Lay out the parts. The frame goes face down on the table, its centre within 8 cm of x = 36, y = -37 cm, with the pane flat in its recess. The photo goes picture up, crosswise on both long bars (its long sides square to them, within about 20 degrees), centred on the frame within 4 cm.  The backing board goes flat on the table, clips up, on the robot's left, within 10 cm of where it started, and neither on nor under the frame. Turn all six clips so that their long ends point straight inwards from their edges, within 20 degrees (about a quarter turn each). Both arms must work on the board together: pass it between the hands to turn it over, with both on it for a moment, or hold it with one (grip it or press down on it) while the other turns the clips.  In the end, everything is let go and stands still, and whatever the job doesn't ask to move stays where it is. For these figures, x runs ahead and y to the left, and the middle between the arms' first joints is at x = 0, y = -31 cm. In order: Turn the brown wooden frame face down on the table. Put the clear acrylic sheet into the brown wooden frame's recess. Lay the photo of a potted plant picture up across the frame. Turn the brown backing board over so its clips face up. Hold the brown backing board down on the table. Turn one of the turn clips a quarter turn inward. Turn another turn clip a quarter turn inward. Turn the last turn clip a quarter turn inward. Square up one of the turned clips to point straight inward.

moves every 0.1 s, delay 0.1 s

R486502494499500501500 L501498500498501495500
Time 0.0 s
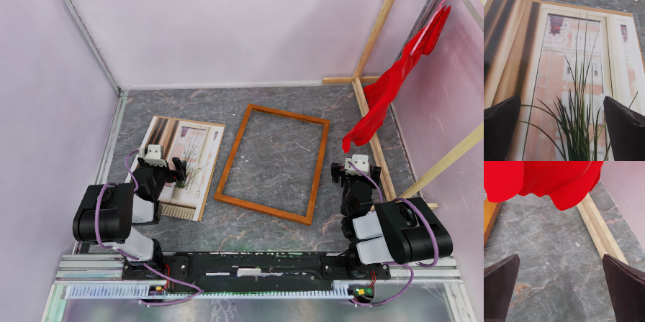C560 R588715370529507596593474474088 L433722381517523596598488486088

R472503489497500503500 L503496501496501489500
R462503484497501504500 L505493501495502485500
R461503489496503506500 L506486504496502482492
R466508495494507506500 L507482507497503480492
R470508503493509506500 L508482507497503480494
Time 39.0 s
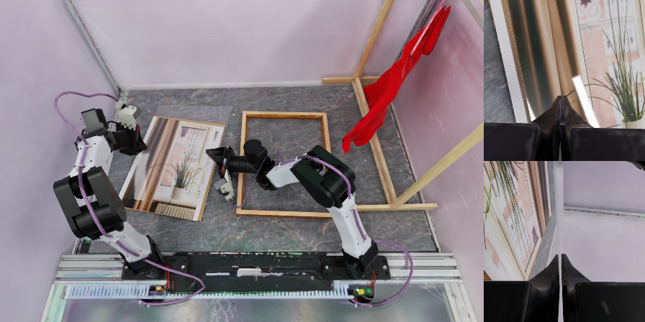C560 R463715382403516515484401502002 L412710389537570561591483463005

R520508505496486504499 L500462519511485476500
R520509507496485504499 L498461520512485476505
R517512509495485504499 L499463519512486475500
R515515509495484504499 L500464516511487474507
R514523508493484503499 L500463515512488474500
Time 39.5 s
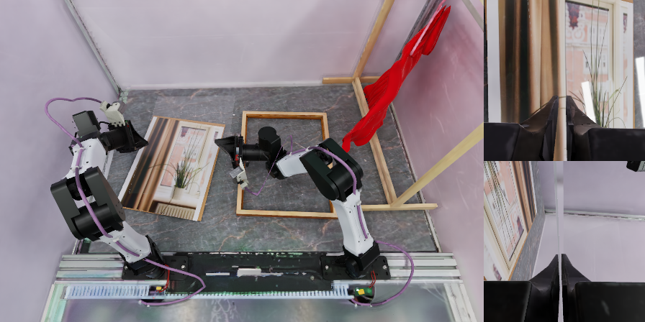C560 R471709389400508506492400497002 L412706392543559568588457481010

R515528507490484502499 L499462513511489474507
R516526506490485501499 L499462511511490474500
R515520506490486501499 L498461508511492474507
R514517505490488500499 L498462505511493473500
R513515504490490499499 L499463502510494473507
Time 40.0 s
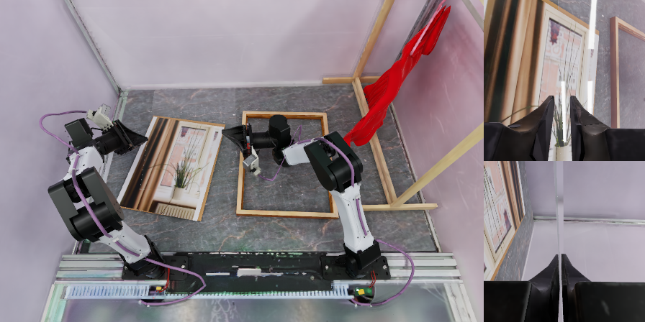C560 R477705396400501494499400495002 L411702392548544575571430496019

R512516503489491498499 L499463499509496474505
R512515503488493497499 L500465496508498474508
R512511504488494496499 L499466493508499474505
R510509504488496495499 L499471488507500474508
R509506504488497495499 L500475484505502474505
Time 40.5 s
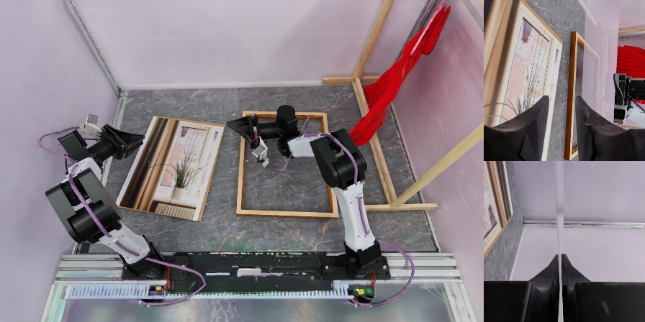C560 R482700399401499488502400494002 L410698389554528580542409503029

R505504502488497495499 L501478482504503476508
R501501499490497496499 L501480483504505479505
R499503498490497497499 L501483485504505484500
R498508497490498497499 L501484487504505488506
R498513497490498496499 L501485488504505492506
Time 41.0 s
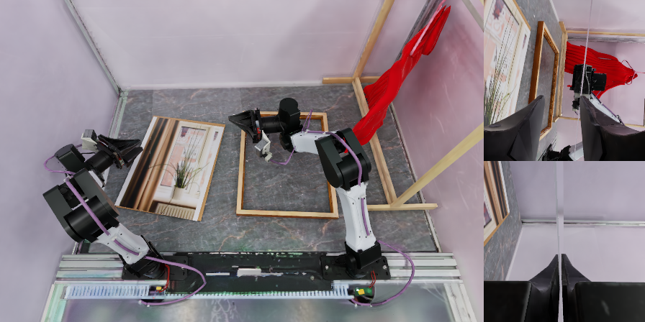C560 R483695401401499487501400496002 L409697383560512579509401509039

R498513497490498496499 L501486489504504495500
R498512498490498496499 L501489489504504496500
R498510498491498497499 L501492489504504496500
R497510498492499497499 L501493489503504496500
R497511498491499497499 L500493492504503497500
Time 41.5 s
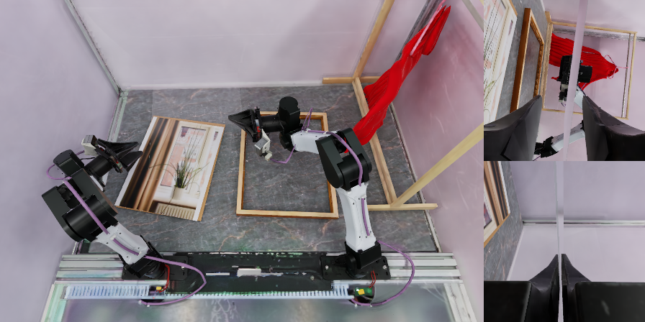C560 R483694401401499487501400497002 L409696379563508577499401511043

R498512498491499497499 L500491495505502500500
R498513498491498497499 L500490497506502503500
R498514498491498497499 L500490498506502504500
R497514498491499497499 L499490499507501505500
R498515498491499496499 L499490499507501505500
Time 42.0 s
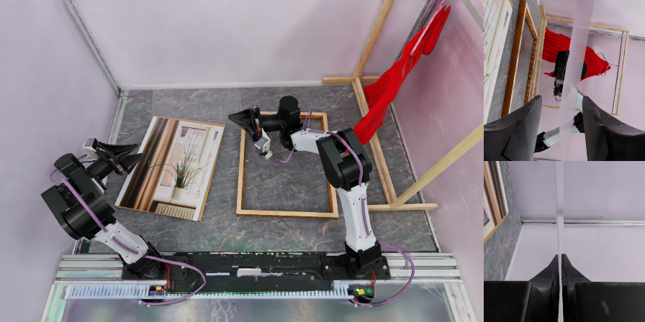C560 R483694401401499487501400497002 L410697378564506576494401513043

R498515497491499497499 L499490500506501505500
R498513497493499497499 L499492499505501504500
R498509497496499498499 L500494500504500503500
R498508497497499499499 L499494500503500503500
R498505497 L499495501503500502500
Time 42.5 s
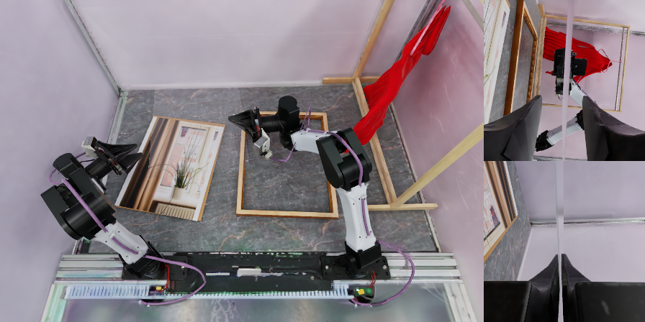C560 R483696401401501487498400505002 L409695378565504576497400508043

R498504498 L500497500
R499503498 L500498501
R499503498
R500503499
R500503499
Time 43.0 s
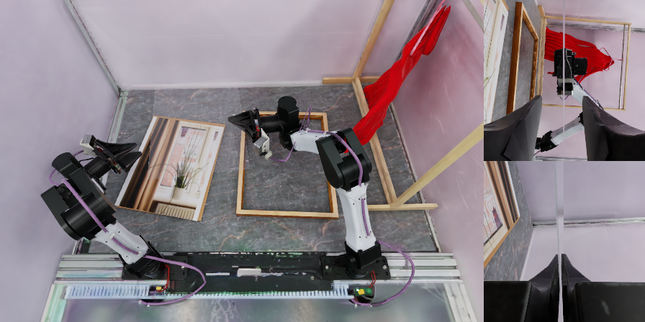C560 R483696401401501487498400505002 L409694378565504576498400506043

R500503499
R500504499
R500505499
R500505500
R500506500
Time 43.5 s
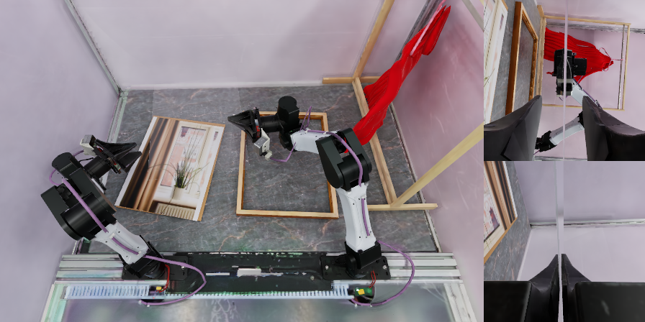C560 R483695401401500486499400503002 L409694378565504576498400507043

R500506500
R500506500
R500506500
R500505500
R500504500
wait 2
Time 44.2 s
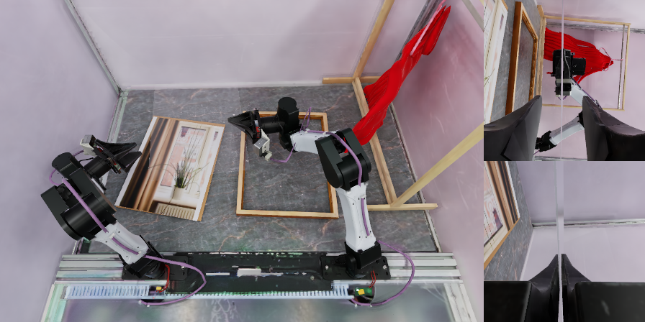C560 R483697401401501486499400505002 L409694378565504576498400507043

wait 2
L512501502
L525501504499501500500
L535500506499502500495
L541496509501503501495
L540491510503501502493
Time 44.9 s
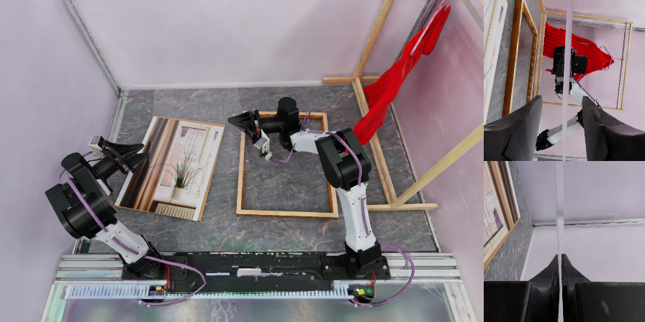C560 R483697401401501486499400505002 L416696378567505574496401510041

L538489511504500503500
L527489509503499503487
L516490507503498502489
L505491505503496502475
L502494503502496501482
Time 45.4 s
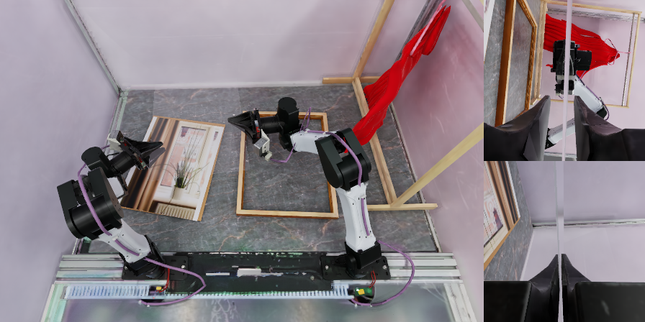C560 R483697401401501486499400505002 L428695380570505571498400509024

L502494502502498501478
L503493502503499501491
L502494501
R500497501 L502495501
R501498501502500500521 L502495501
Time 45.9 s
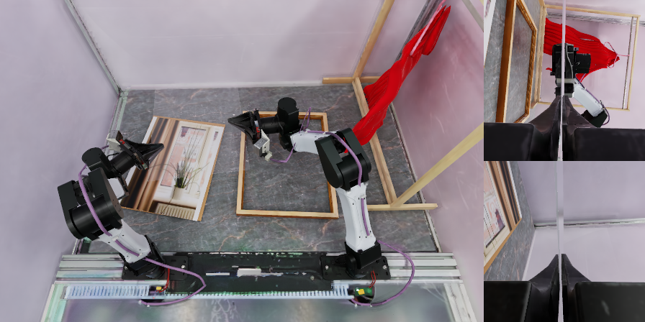C560 R483697401401501486498400506002 L428695381568505573498400508002

R502498501501500500521 L502495501
R508498501501500500536 L501496500
R514499502501500500520 L498496499
R528499503501500500513 L495497499
R542499504 L494498499
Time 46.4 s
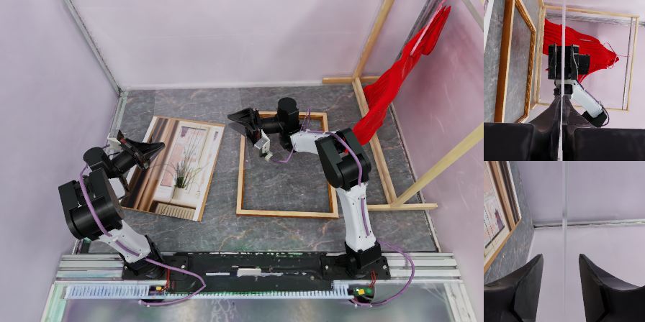C560 R483698400401501485498400505039 L429694381568505573498400508002

R549497506 L493498499
R554491507 L493498499
R552484504504499501500 L493498499
R541484499504498501500 L493498499
R527484496503498501500 L493498499
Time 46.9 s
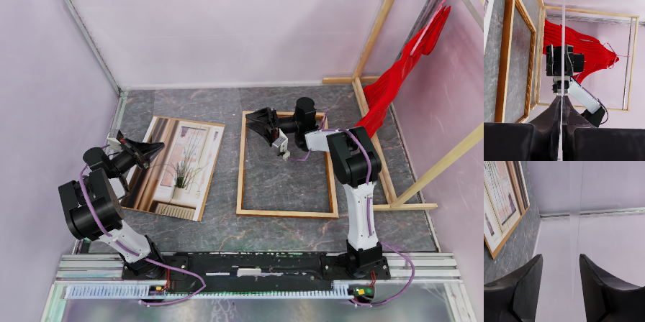C560 R499700403401501487498400507040 L429694381568505573498400508002

R514486494 L494498499
R507480491502498500480 L495504499501502503498
R505473489501499500480 L498510500501503505498
R504459486501499500475 L500514501502504506498
R502451483500499500489 L500516501502504506498
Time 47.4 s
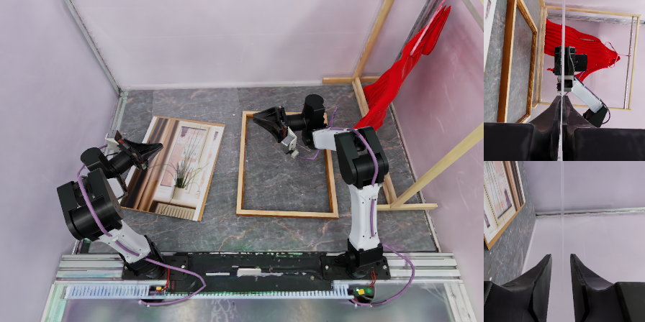C560 R504694402401501487499400504018 L428695381569505573501400507002

R501452482499499499493 L500517501501504506498
R496455480497499499500 L501520501500504506498
R491458480496500499500 L502521501500504506498
R492470485495500499500 L503519501500504504498
R495483491495501498500 L508519500500505504498
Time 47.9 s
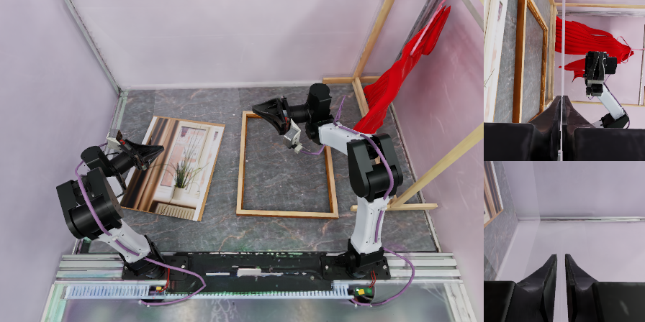C560 R503678396401500484500400499010 L428698381570508571507400504002

R500493499494502498500 L513517500500505504498
R502498503494503498500 L521515499500505504498
R502495503497503499500 L528514499500505504498
R502493503499503500500 L538513498500504504498
R502493503 L544513497500502504498
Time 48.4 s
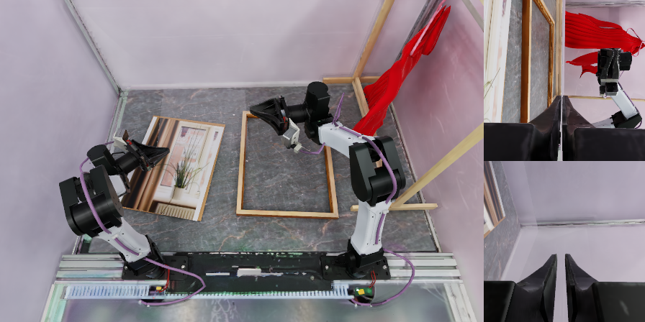C560 R501676394401501483498400504010 L434702380574511567512401503002

R502493502 L539510497500501504498
R502493501 L539504499502500504498
R502494500 L538499501503499504498
R501497500 L541499500503498504498
L546500499502499504498
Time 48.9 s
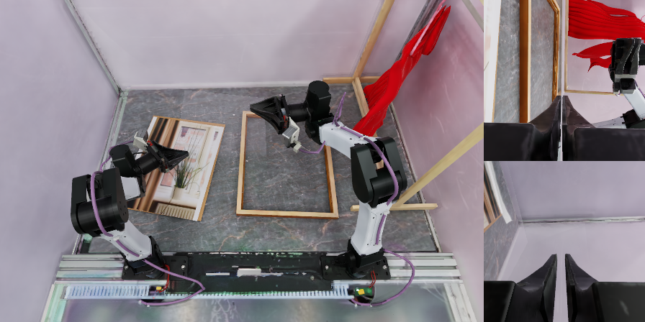C560 R502674394401501485499400503010 L451704379576514563516401502002

R501502501 L545500500502498504498
R501502501 L542500502502497504498
L542500502502496503498
L542500502502496503498
L541499502502496503498
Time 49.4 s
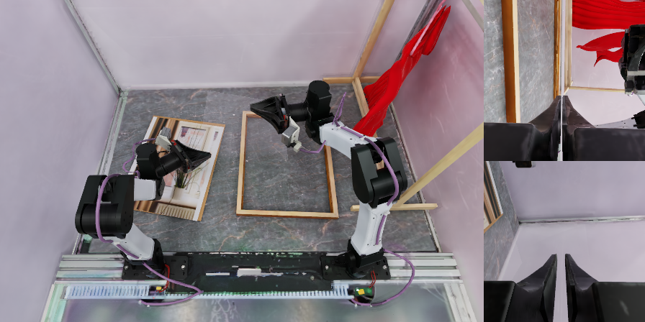C560 R502674394401501485499400504010 L468705377578517560521402501002

L542499503503496503498
L538498505503496503498
L534497507504496502498
L526496510504496501498
L520500512503495501498
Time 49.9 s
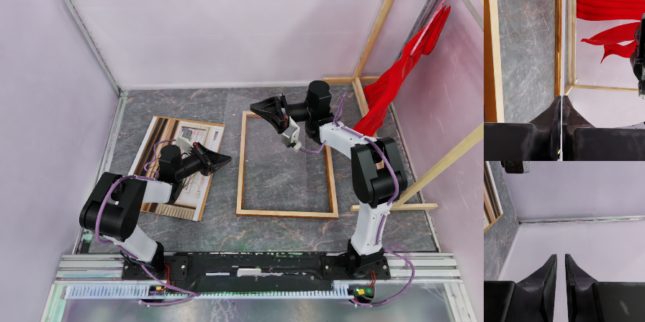C560 R502674394401501485499400504010 L484706374579520559525403500002

L516505512503495500498
L515506510503496500498
L514504509504497499498
L513499509505498499498
L513495509506498498498
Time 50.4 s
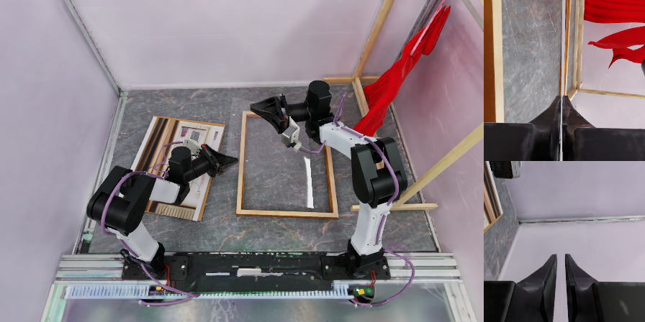C560 R502674394401501485499400504010 L489710375577524560527404503002

L513495509505498498498
L513496508505498498498
L512496508505498498498
L509496508505498498498
L507495507504498498498
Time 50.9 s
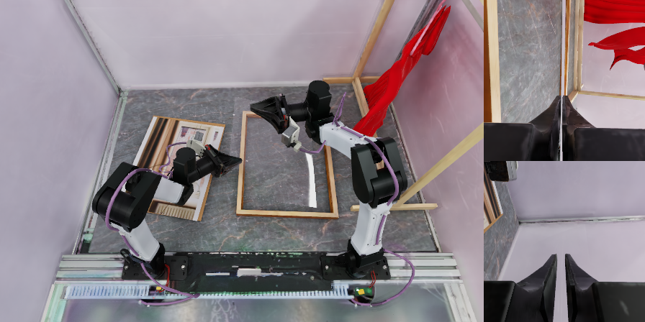C560 R502674394401501485499400504010 L491711375576523560527404502002

L506494507504498498498
L506494506504499499498
L506494506504499499498
L506494506504499499498
L505494505504499499498
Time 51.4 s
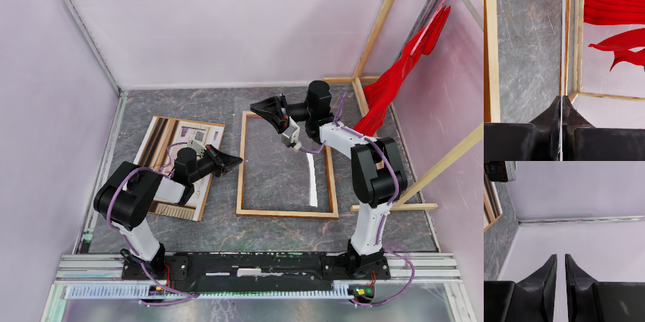C560 R502674394401501486499400504010 L492711376576522561527404501002

L503495504503499499498
L501497503
L500498502
hold
hold
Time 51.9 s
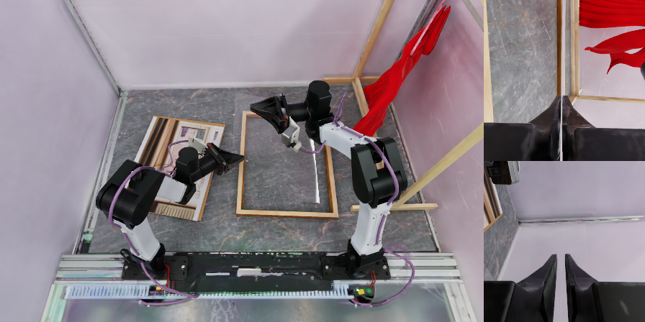C560 R502674394401501486499400504010 L493710377576520562526403499002

hold
hold
L503509497
L506517494499501500498
L508520492
L508519490
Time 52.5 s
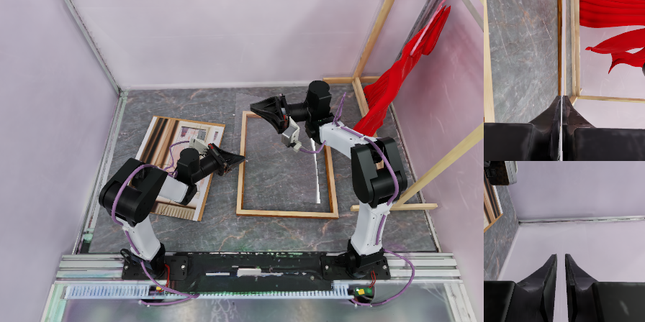C560 R502674394401501486499400504010 L494712377576520562526404498002

L506510489
L504506487
L502506485
L500508485
L499508484
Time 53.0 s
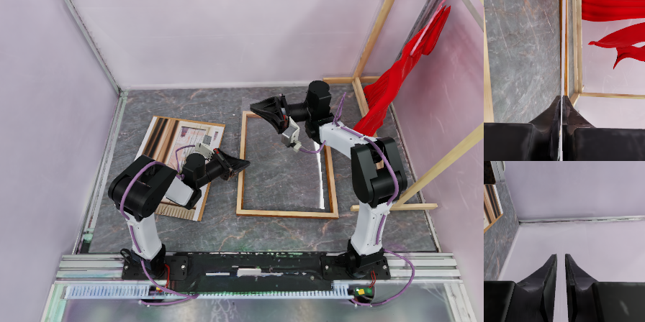C560 R502674394401501486499400504010 L498715374577519561526403497002

L498507484
L498507485
L498507485
L498509487497499500498
L498509488497499500498
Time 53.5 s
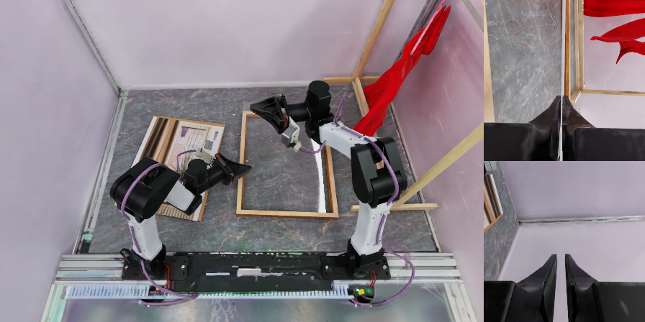C560 R502674394401501486499400504010 L499716370576519562526403497002

L499510490496500500498
L500512491496500501498
L502512493496501501498
L504510495496501501498
L506507496497501501498
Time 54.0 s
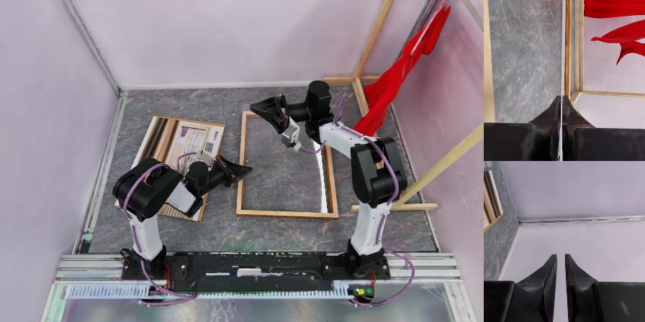C560 R502674394401501486499400504010 L500718369576520562525403499002

L508504498
L508502498
L507503499
L507505499497500502498
L505506499496500502498
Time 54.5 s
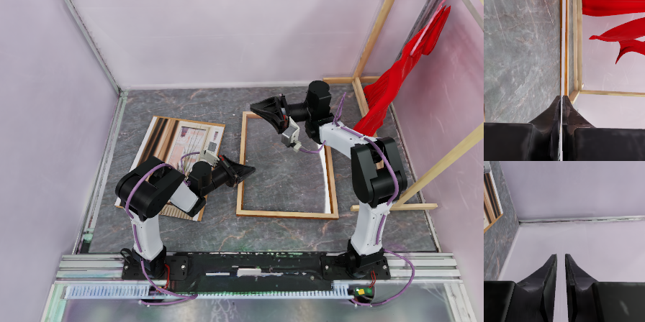C560 R502674394401501486499400504010 L502717369577518562525403498002

L505505499496500502498
L504505498497500502498
L503505498497500502498
L502504498
L500504499
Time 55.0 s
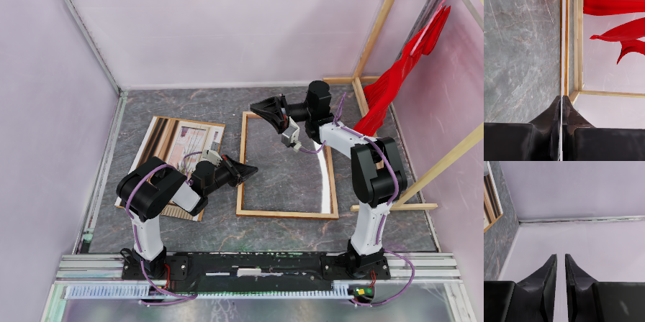C560 R502674394401501486499400504010 L504717369576519561525403499002

L500504499
L500503498
L500503498
L500501498
hold
